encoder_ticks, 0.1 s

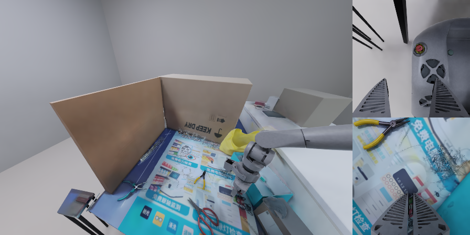R joints 57 -73 -139 -123 101 -57 -23, 326 -309 17, 0 0 -100, 61 -79 0, 9. L joints 106 3 -5 -97 -2 26 -5, 31 278 -290, 26 0 -97, 1 -100 1, 119. Base. Camera 47 23 667, 87 0 -49, 0 -100 1
2692,1213,464,646,3197,1399,1786,9,3254,2084,1991,945,2023,2344,1990,119,0,0,2048

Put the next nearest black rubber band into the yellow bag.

2692,1214,462,646,3196,1403,1786,10,3254,2084,1991,945,2023,2344,1990,119,0,0,2048
